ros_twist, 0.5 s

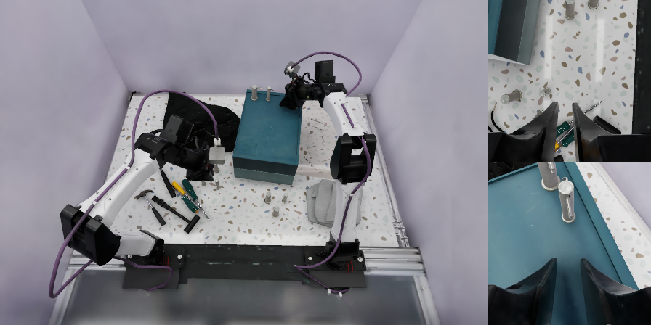R 551 -142 188, 43 76 -48, 87 -50 -2, 27. L 217 106 202, 3 -72 -70, -100 -4 0, 14. Camera -184 -15 979, 50 2 -87, 2 -100 -1

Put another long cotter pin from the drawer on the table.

right_twist: {linear: {x: -0.044, y: -0.129, z: 0.013}, angular: {x: -0.28, y: 0.11, z: -0.02}}
right_gripper: {position: 0.013}
left_twist: {linear: {x: 0.000, y: 0.000, z: 0.000}, angular: {x: 0.00, y: 0.00, z: 0.00}}
left_gripper: {position: 0.013}
